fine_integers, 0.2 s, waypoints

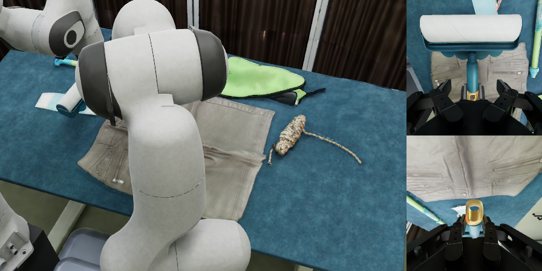R 427 123 132, 1 67 -74, -100 2 1, 29. L 431 172 175, 1 -15 -99, 100 -3 2, 85. Camera -307 -431 1131, 57 24 -78, 39 -92 0
42729,12298,13194,-17705,18198,6853,2875,43122,17165,17535,21697,21030,-1448,8491

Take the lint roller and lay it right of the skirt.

43135,10931,13836,-18032,18452,6533,10,42495,19473,22206,21702,21160,-1354,8460
